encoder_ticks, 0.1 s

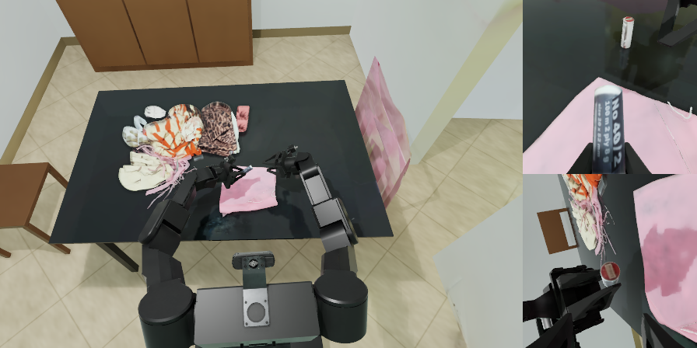R joints -47 15 25 -61 -99 -29 64, 604 -78 160, 27 87 -42, -23 -36 -90, 45. L joints 53 -17 -49 47 42 -46 -18, 606 28 117, 36 -83 -43, -91 -41 2, 19. Camera -121 -8 1211, 55 -3 -84, -7 -100 0
1513,2216,2337,1351,922,1717,2779,45,2650,1852,1492,2583,2523,1519,1845,19

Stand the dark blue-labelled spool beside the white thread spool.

1510,2207,2339,1359,923,1714,2778,46,2680,1869,1476,2535,2502,1469,1884,11
